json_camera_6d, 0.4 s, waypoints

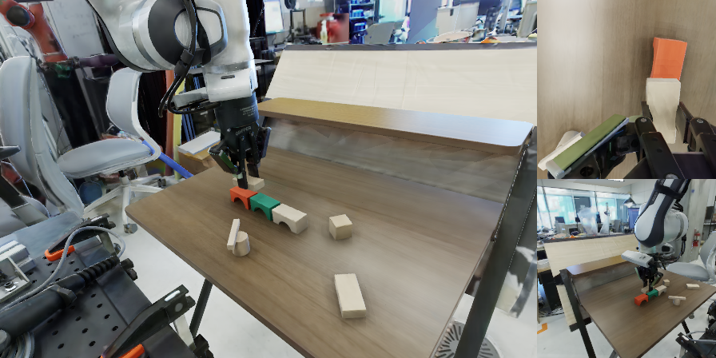R -40 0 596, 12 89 45, 65 -41 64, 28. Camera 334, -10 -89 -45
{"arm": {"position": [-0.040, 0.000, 0.596], "rotation": [-0.751, -0.210, 0.625, 0.648, -0.413, 0.640], "gripper": 0.028}}

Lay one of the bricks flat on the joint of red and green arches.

{"arm": {"position": [-0.031, 0.006, 0.609], "rotation": [-0.676, -0.270, 0.686, 0.730, -0.369, 0.575], "gripper": 0.000}}
